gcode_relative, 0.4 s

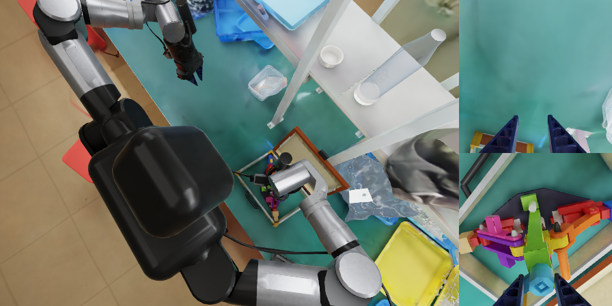R 319 -166 157, 0 0 -100, 70 72 0, 29. L 298 371 240, 5 -16 -99, 95 33 0, 28. Camera 118 -109 1044, 13 19 -97, 81 -58 0

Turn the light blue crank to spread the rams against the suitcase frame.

T1 G91 G1 X0.1 Y0.2 Z5.6 A0.0 B0.0 C0.1 S29.9
T2 G91 G1 X0.0 Y0.0 Z0.0 A0.0 B0.0 C0.0 S29.2
